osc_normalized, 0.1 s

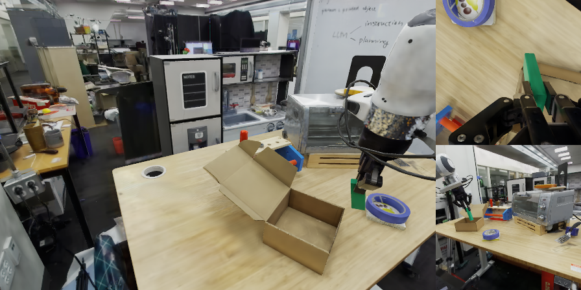R 444 143 171, 15 -22 -96, -50 82 -27, 15. Camera 266 634 475, 76 -47 -44, -52 -85 0

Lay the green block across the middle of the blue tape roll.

[-0.009, -0.041, -0.004, -0.084, 0.033, 0.073, 0.99]
